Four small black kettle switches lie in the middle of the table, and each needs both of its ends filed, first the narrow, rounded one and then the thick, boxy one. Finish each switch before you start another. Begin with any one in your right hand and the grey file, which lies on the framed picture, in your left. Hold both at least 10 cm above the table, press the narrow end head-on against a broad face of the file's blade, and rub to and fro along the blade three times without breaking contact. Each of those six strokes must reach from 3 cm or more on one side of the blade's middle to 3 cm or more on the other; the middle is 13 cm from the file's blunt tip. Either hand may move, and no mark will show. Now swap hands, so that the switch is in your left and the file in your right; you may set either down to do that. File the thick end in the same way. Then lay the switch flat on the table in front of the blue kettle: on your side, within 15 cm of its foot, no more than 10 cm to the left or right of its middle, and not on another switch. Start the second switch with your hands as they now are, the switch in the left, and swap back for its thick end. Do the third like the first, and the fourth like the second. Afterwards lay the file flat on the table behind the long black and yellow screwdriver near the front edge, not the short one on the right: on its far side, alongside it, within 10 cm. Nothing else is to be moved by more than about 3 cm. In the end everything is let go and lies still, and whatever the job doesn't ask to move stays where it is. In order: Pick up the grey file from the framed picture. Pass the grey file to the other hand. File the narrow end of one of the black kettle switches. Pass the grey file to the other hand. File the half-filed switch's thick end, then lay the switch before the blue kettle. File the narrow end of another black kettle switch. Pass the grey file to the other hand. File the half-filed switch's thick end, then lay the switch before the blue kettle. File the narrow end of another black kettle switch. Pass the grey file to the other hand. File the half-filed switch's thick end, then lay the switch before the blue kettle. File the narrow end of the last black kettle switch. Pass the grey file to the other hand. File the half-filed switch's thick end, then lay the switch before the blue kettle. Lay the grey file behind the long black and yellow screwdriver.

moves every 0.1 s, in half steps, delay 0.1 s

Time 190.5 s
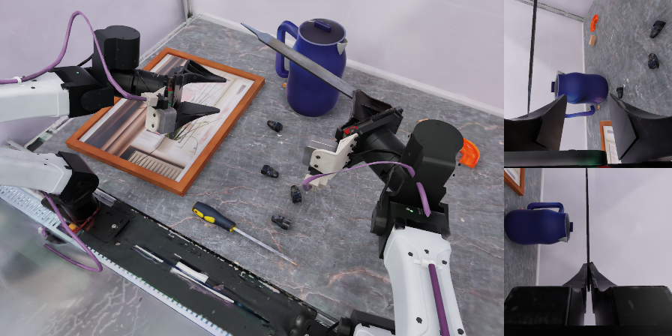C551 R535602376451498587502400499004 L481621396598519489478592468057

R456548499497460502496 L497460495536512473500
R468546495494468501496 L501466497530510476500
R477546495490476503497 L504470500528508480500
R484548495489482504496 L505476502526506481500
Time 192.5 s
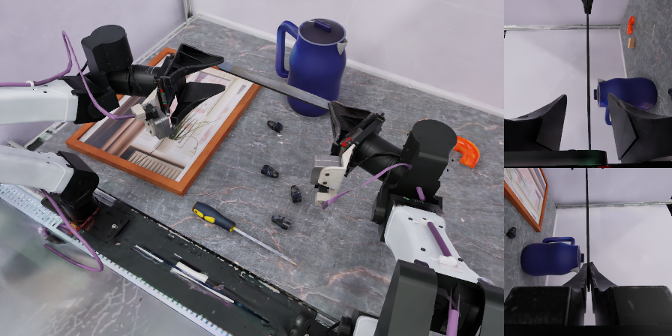C551 R528611378429499570504400502004 L482611397599500483500600500057

R500492500
R500494500
R500494500
R500494500
R500494500
R500494500
R500494500
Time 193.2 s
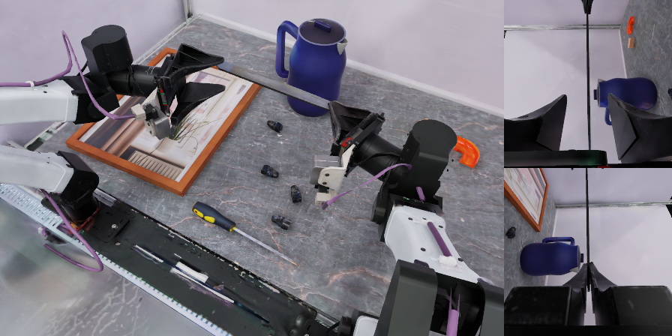C551 R528611378429499570503400502004 L482611397599500483499600500057

R500494500
R500494500
R500494500
R500494500
R500494500
R500494500
R500494500 L507502508
R500494500 L515502515
R500494500 L522502522
R500494500 L525492525
R500494500 L523476524505500493500
R500496500 L521462521510500490500
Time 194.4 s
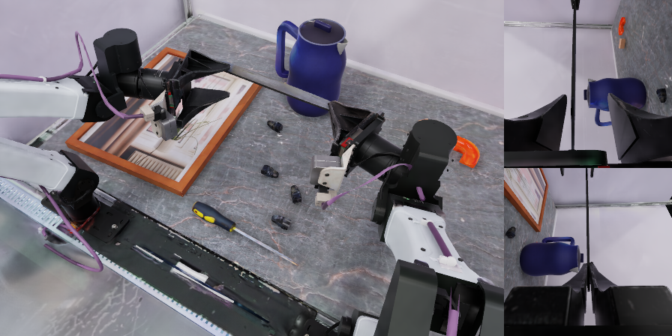C551 R528610378429499570503400502004 L485617399598505483494600495057

R500496500 L521452521511500487500
R500496500 L516452516511500487500
R500496500 L516454516509500488500
L516458516508500489500
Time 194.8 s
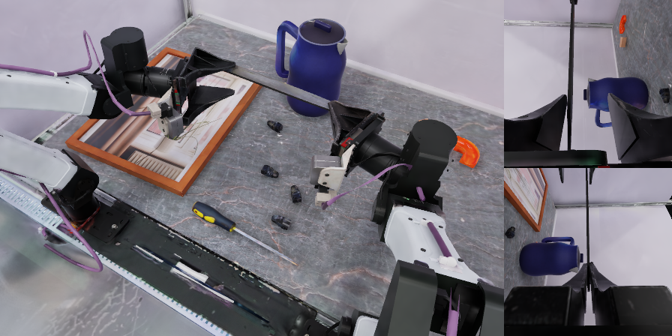C551 R528610378429499570503400501004 L487617401598504483495600495057

L517456518508500489500
L514458513509500491500
L510458510509500491500
L507458508509500491500
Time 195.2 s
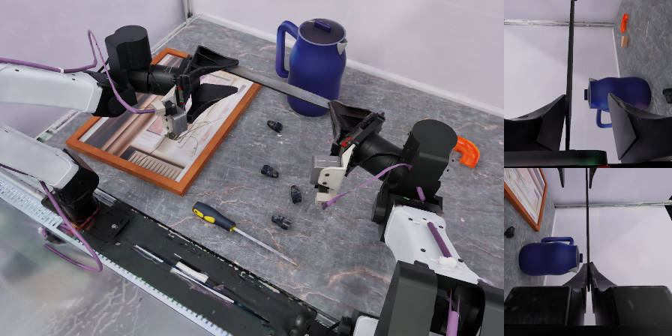C551 R528610378429498570503400501004 L488617403599503483496600496057

L506462506507500492500
L506462506507500492500
L506462506507500492500
L506466506507500492500
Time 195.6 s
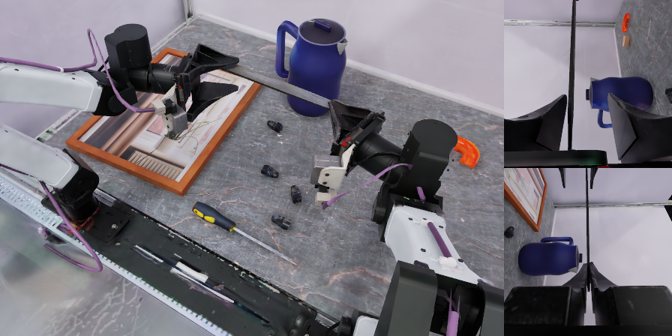C551 R528610378429498570503400501004 L489615403599502483497600497057

L504480503504500495500
L501494502
hold
hold
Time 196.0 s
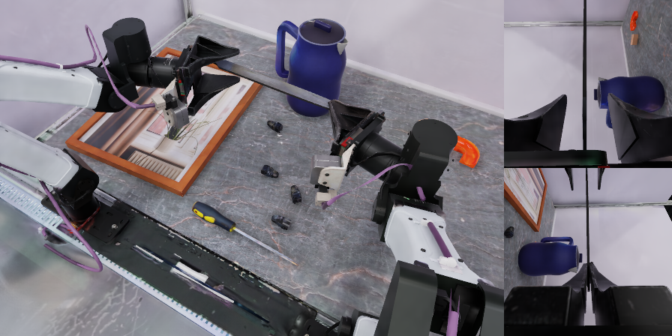C551 R528610378429498570503400501004 L489612404599500483500600500057

L500502500498500501460
L500502500498500501460
L500502500498500501460
L500502500498500501481
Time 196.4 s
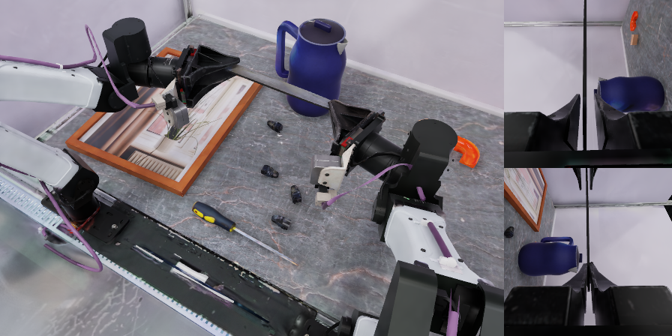C551 R528610378429498570503400501004 L489612404599500483500600499016

L500502500500500500487
L500504500498500501495
L500504500498500501495
L500504500498500501495
hold
L500504500
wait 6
R500500500500500500540
R500500500500500500540
